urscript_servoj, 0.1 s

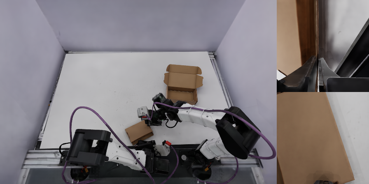R joints 43 86 41 -16 -33 -46, 172 -44 46, -8 67 -74, 99 13 1, 0. L joints -98 112 63 -39 -48 -24, 76 -5 27, 73 -11 -68, -67 -34 -66, 1. Camera -110 9 862, 51 0 -86, 0 -100 0
servoj([0.7544, 1.5001, 0.7097, -0.2877, -0.5675, -0.7964]) # right
rq_move(255) # right
servoj([-1.7035, 1.9585, 1.0944, -0.6881, -0.8293, -0.4270]) # left
rq_move(251) # left

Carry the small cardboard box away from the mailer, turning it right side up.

servoj([0.7528, 1.5029, 0.7125, -0.3109, -0.5647, -0.7883]) # right
servoj([-1.6986, 1.9717, 1.0985, -0.7067, -0.8269, -0.4340]) # left
rq_move(255) # left
